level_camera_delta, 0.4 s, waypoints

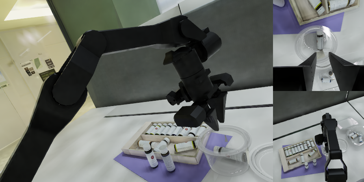R 118 246 385, 16 99 -3, 77 -11 63, 27. Camera 359, -10 25 96, 93 37 0

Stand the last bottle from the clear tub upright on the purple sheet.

R507591503498501505499
